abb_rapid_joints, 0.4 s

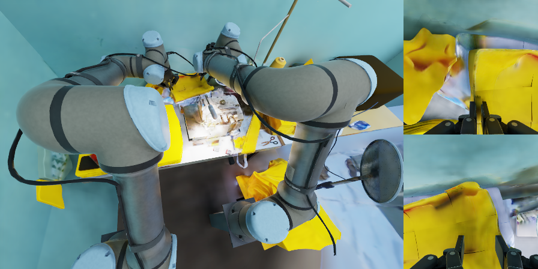R joints -82 -123 -80 -53 100 16, 761 -233 149, 23 19 -95, -10 -97 -22, 44. L joints -97 -128 -76 -55 81 -15, 742 -23 118, 19 -18 -96, 10 -97 21, 9. Camera 69 4 740, 46 -19 -86, -22 -97 10
T_ROB_R: MoveAbsJ [-81.9,-123.4,-79.7,-52.9,100.2,16.0], vmax, fine, tool0;
T_ROB_R: g_MoveTo 43.8;
T_ROB_L: MoveAbsJ [-97.5,-128.1,-75.6,-55.4,81.4,-15.5], vmax, fine, tool0;
T_ROB_L: g_MoveTo 8.9;

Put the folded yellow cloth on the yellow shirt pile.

T_ROB_R: g_MoveTo 43.4;
T_ROB_L: MoveAbsJ [-96.7,-127.1,-76.4,-55.6,81.3,-14.7], vmax, fine, tool0;
T_ROB_L: g_MoveTo 0.0;
